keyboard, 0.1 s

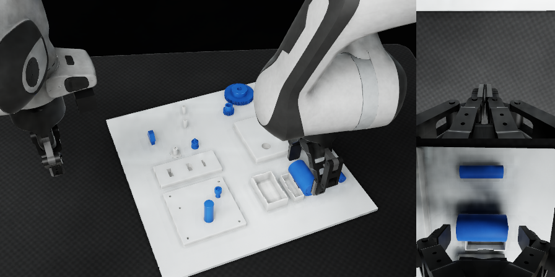R 171 657 558, -1 100 -1, 36 -1 -93, 76. L -237 590 516, 0 100 0, 36 0 -93, 1. Camera 700, 0 72 70, 100 0 0

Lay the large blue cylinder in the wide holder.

L> x1
